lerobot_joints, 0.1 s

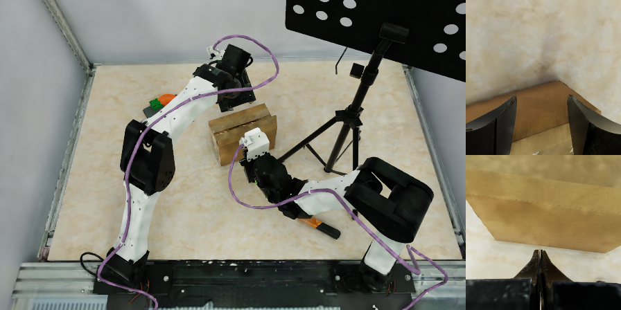R joints 54 100 39 41 28 4, 318 5 77, 85 41 -32, 45 -89 6, 0. L joints -31 129 119 -44 -10 -44, 483 24 120, 57 -15 -81, 18 -94 30, 52. Camera -158 16 950, 48 3 -87, 0 -100 -3
{"right_j1.pos": 54.0, "right_j2.pos": 99.9, "right_j3.pos": 38.9, "right_j4.pos": 41.1, "right_j5.pos": 27.5, "right_j6.pos": 4.4, "right_grip.pos": 0, "left_j1.pos": -31.3, "left_j2.pos": 128.7, "left_j3.pos": 118.9, "left_j4.pos": -44.1, "left_j5.pos": -9.9, "left_j6.pos": -43.8, "left_grip.pos": 59}

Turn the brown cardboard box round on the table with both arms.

{"right_j1.pos": 52.5, "right_j2.pos": 98.2, "right_j3.pos": 36.8, "right_j4.pos": 45.9, "right_j5.pos": 23.7, "right_j6.pos": 4.8, "right_grip.pos": 0, "left_j1.pos": -30.9, "left_j2.pos": 129.8, "left_j3.pos": 117.4, "left_j4.pos": -41.3, "left_j5.pos": -10.4, "left_j6.pos": -42.6, "left_grip.pos": 58}
